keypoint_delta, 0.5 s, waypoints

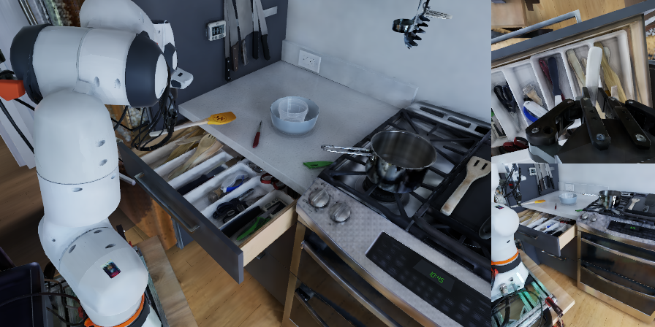R -261 648 917, -5 100 -4, -45 1 89, 18. Camera 720, 0 66 75, 100 1 0

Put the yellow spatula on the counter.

R642521614504500526519499493
